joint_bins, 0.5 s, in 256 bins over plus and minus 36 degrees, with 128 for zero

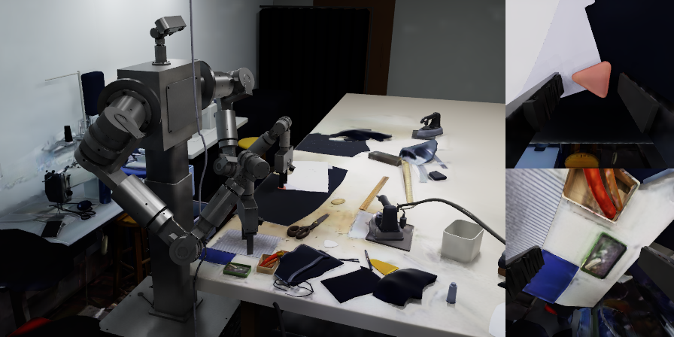R joints 138 -72 -113 -96 34 138 15, 388 -272 94, 1 0 -100, 50 -86 0, 96. L joints 69 102 -93 -117 29 137 2, 300 448 29, -1 0 -100, 0 -100 0, 53. Camera 896 -1615 886, -32 88 -34, 94 34 0

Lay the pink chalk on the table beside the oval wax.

128 128 128 128 128 128 128 255 132 129 126 131 127 121 127 143
